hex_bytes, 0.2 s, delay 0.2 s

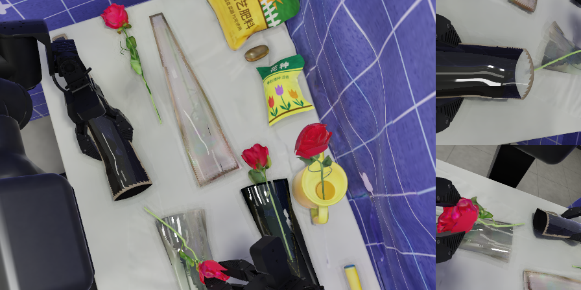R -2 968 -76, -63 76 15, 70 48 53, 35. L -241 1087 198, 28 79 -55, -89 -1 -46, 65. Camera 1106, 0 98 19, 100 0 0

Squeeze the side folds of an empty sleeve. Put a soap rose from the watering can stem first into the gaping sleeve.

8037FC7FC800800800C6280080080080080080072D
